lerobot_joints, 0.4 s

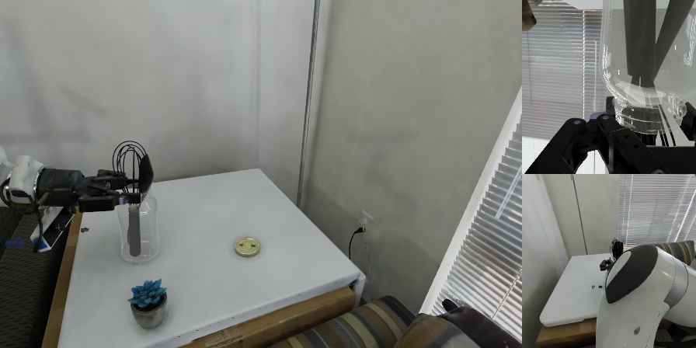R joints 2 57 36 -109 -119 79 148, 642 139 171, 70 -70 -13, 70 71 -2, 59. Camera 329 -352 486, 77 46 -44, 54 -84 5
{"j1.pos": 1.5, "j2.pos": 56.9, "j3.pos": 35.7, "j4.pos": -108.8, "j5.pos": -118.7, "j6.pos": 79.1, "j7.pos": 147.7, "grip.pos": 68}

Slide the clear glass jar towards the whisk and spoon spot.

{"j1.pos": 2.4, "j2.pos": 57.7, "j3.pos": 35.3, "j4.pos": -109.1, "j5.pos": -119.6, "j6.pos": 76.1, "j7.pos": 149.8, "grip.pos": 21}
